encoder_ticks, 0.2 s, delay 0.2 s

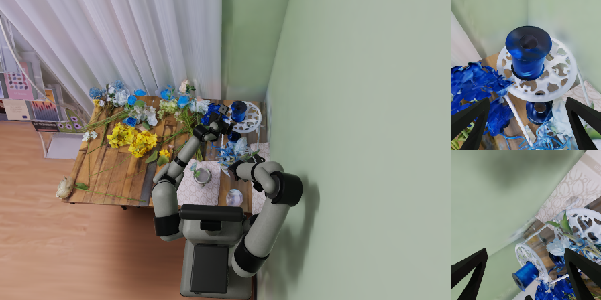R joints -140 24 -128 -125 -42 -25 -55, 313 -172 321, 56 -53 -64, -33 56 -76, 89. L joints -22 13 -26 -113 37 62 15, 575 -15 295, 73 -41 -55, -49 -87 -1, 87. Camera -160 -37 1362, 46 1 -89, 6 -100 2
456,2322,592,628,1569,1760,1427,89,1792,2190,1757,758,2467,2753,2223,87

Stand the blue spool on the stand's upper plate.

done
